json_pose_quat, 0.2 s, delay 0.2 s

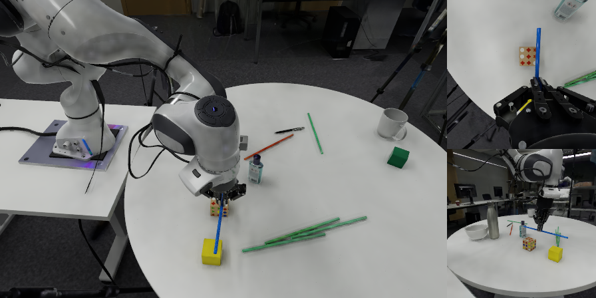R 514 -309 125, 0 16 -99, 100 -3 0, 7. Camera 554 -742 736, -6 72 -69, 100 8 0
{"arm": {"position": [0.514, -0.309, 0.125], "rotation": [0.057, -0.716, -0.693, -0.059], "gripper": 0.007}}

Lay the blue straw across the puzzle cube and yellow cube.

{"arm": {"position": [0.512, -0.314, 0.083], "rotation": [0.064, -0.719, -0.690, -0.064], "gripper": 0.000}}
